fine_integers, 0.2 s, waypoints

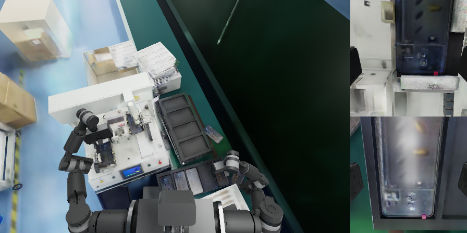R 268 -306 102, -10 -2 -99, -29 96 1, 86. L 417 449 209, -19 -6 -98, -36 93 1, 86. Camera 60 12 1284, 46 -1 -89, 0 -100 1
26818,-30631,10211,4405,-30069,134,8600,41727,44912,20917,5387,-28938,438,8600

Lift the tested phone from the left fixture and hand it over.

26830,-30641,10219,4228,-30015,266,8600,42092,46045,20280,5242,-28212,609,8599
